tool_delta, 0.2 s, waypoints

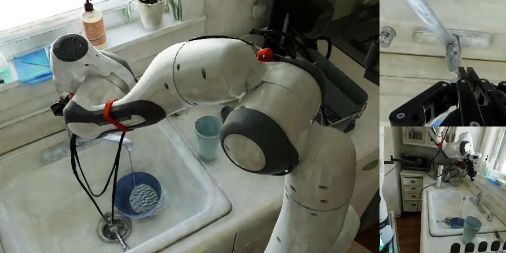R -309 802 774, -21 91 36, -82 4 -57, 7. Camera 1071, 0 74 67, 100 0 0

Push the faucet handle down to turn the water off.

R463504515500494505495
